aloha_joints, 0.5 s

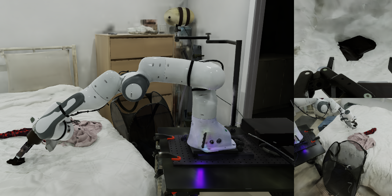R joints 1 84 -1 -50 41 175 -41, 891 -38 100, 67 5 -74, -4 100 4, 88. Camera 304 1091 712, -3 -96 -27, -100 4 0
[0.011, 1.468, -0.017, -0.870, 0.710, 3.056, -0.721, 1.00]

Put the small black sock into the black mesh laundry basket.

[0.026, 1.611, -0.069, -0.686, 0.697, 3.041, -0.626, 1.00]
